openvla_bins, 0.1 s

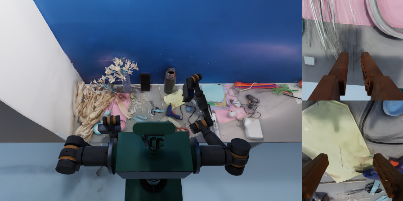R 247 -19 1378, -19 48 86, -1 87 -49, 46. L -278 236 1290, -3 42 91, 100 -2 5, 12. Camera 1266, -1 -49 -87

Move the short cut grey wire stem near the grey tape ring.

128 128 128 128 128 128 162 128 128 128 128 128 128 42
